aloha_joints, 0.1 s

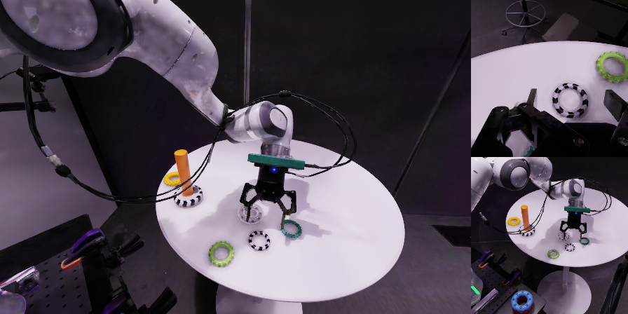R joints -5 53 -8 -78 -22 94 -32, 540 -227 58, -61 -35 -71, -50 87 0, 84. Camera 254 -418 454, 60 63 -48, 72 -69 -1
[-0.092, 0.921, -0.133, -1.358, -0.376, 1.647, -0.559, 1.00]

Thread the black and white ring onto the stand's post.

[-0.091, 0.916, -0.132, -1.384, -0.378, 1.666, -0.550, 1.00]
